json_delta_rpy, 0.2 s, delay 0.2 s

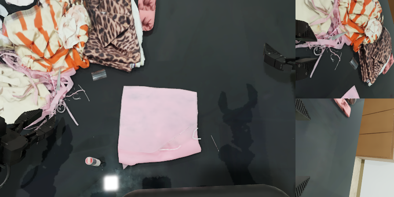R 485 -342 187, 80 21 -56, 27 -96 2, 108. L 321 328 69, 63 -31 -71, -49 -87 -5, 37. Camera 146 34 815, 28 -1 -96, -5 -100 0

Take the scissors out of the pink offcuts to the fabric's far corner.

{"left": {"position": {"x": 15.4, "y": -12.6, "z": -15.2}, "rotation": {"roll": -1.0, "pitch": -2.3, "yaw": 1.0}, "grip": 0.13}}
